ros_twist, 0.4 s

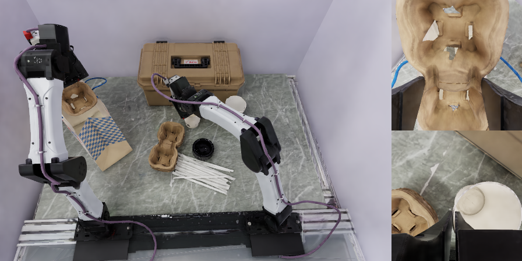R 431 15 123, 59 25 -77, 52 -84 12, 5. L 376 376 371, 57 47 -67, 63 -77 -1, 72. Camera -163 -3 953, 52 -3 -86, -4 -100 1

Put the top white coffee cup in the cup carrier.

right_twist: {linear: {x: 0.001, y: 0.000, z: 0.000}, angular: {x: 0.00, y: 0.00, z: 0.00}}
right_gripper: {position: 0.002}
left_twist: {linear: {x: 0.000, y: 0.000, z: 0.000}, angular: {x: 0.00, y: 0.00, z: 0.00}}
left_gripper: {position: 0.069}
